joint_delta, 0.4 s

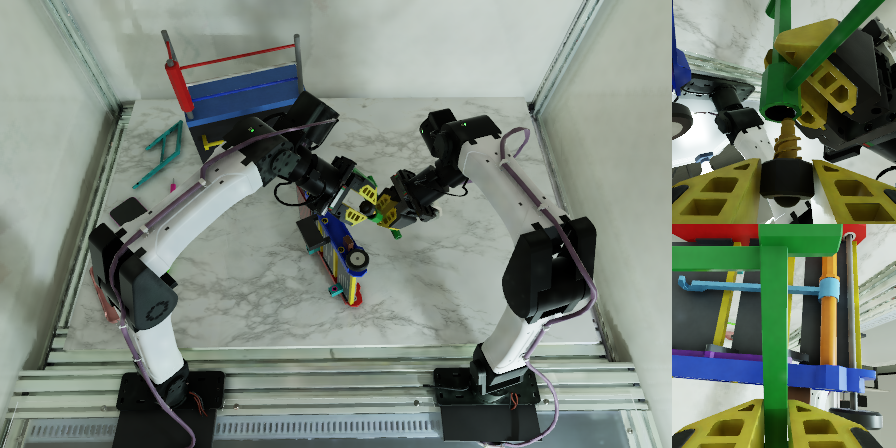R joints 17 99 89 -80 -47 82, 266 -100 209, -20 70 -68, -93 -36 -9, 10. L joints -42 103 107 -61 37 -95, 245 -65 282, -11 -74 -66, 69 -54 48, 23. Camera -170 -5 946, 50 -1 -87, -1 -100 1

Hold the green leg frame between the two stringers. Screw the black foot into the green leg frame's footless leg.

R500501500499502498490 L500515491510499499477
